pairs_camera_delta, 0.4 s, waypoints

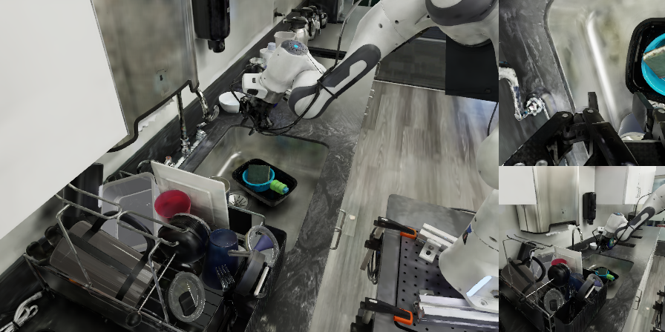R -6 -131 1130, -38 52 77, 66 73 -17, 40. Camera 705, 0 -77 -63

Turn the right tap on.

position x=-56 y=-93 z=+38 rotation rx=-4.8 ry=-3.7 rz=+12.7 grip=+1
